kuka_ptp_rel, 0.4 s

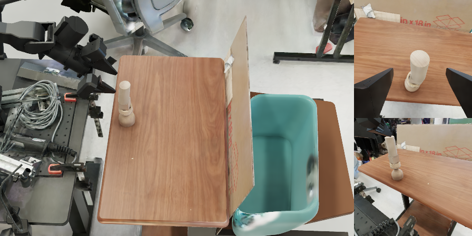R joints 11 72 51 -21 8 -2, 366 46 176, 76 0 -65, 11 -99 12, 70. Camera 610 -819 1195, -5 59 -80, 100 8 0

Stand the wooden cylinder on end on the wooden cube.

PTP_REL {A1 0.50, A2 -2.60, A3 1.36, A4 -4.03, A5 0.39, A6 0.34}
GRIP(70.6)
